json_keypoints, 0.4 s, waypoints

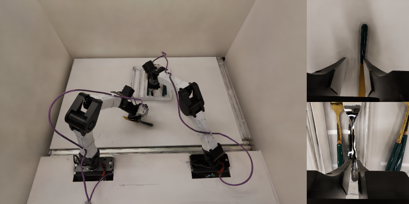R 474 -13 40, 47 5 -88, -4 -100 -7, 13. L 259 59 28, -19 -71 -68, -95 30 -5, 34. Camera -186 10 954, 52 -2 -86, -3 -100 1
{"right": {"points": [417.5, -18.8, 145.5, 474.9, 3.0, 41.2, 473.6, -29.6, 38.7]}, "left": {"points": [282.3, 143.8, 110.1, 233.7, 67.1, 27.2, 285.1, 50.9, 29.6]}}

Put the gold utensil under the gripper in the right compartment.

{"right": {"points": [419.5, -15.5, 148.2, 482.6, 0.0, 46.8, 481.5, -19.9, 45.1]}, "left": {"points": [274.8, 143.5, 98.0, 219.5, 67.3, 18.8, 270.7, 49.7, 18.5]}}
